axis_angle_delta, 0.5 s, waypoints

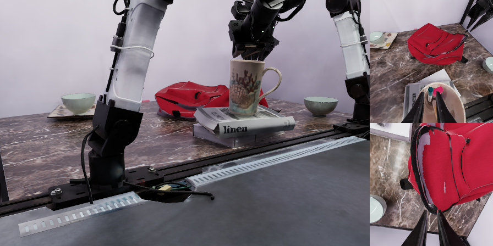R 361 -287 184, 4 27 -96, 93 34 13, 20. L 138 -16 230, 76 -22 -62, -27 -96 0, 23. Camera -552 563 269, 83 -49 -25, -51 -86 -1

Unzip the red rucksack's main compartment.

right position: 0.0 0.0 0.0
left position: 9.5 1.8 1.8; rotation: -0.93 0.30 -0.21 17.7; gripper: 2.2
